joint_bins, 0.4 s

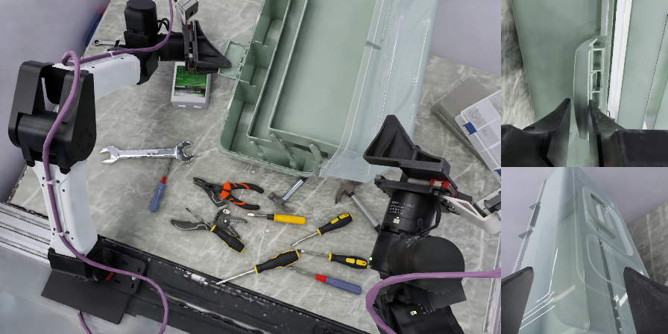R joints 33 67 43 26 37 42, 371 -162 306, 100 -7 2, -3 -73 -68, 89. L joints 6 136 85 20 69 -56, 510 191 90, 41 -89 -18, 0 -20 98, 17. Camera 160 16 763, 20 6 -98, 33 -95 1

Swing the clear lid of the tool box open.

76 105 94 146 75 177 255 128 128 128 128 128 128 0
